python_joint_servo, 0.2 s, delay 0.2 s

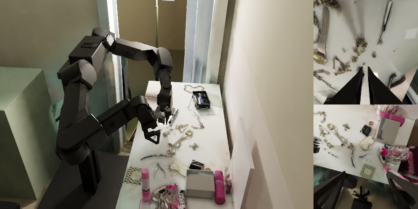R joints -32 69 29 -125 -70 -28 87, 358 -338 237, 32 9 -94, 25 -97 0, 99. L joints 68 -14 -98 86 61 -22 -74, 385 -10 47, 4 1 -100, -98 17 -4, 12. Camera 455 -1309 1062, -8 82 -56, 100 9 0
right.servo_j([-0.562, 1.199, 0.505, -2.174, -1.224, -0.491, 1.511])
right.gripper.move(0.099)
left.servo_j([1.185, -0.252, -1.717, 1.494, 1.056, -0.389, -1.295])
left.gripper.move(0.012)

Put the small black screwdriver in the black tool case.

left.servo_j([1.207, -0.136, -1.780, 1.497, 1.100, -0.324, -1.289])
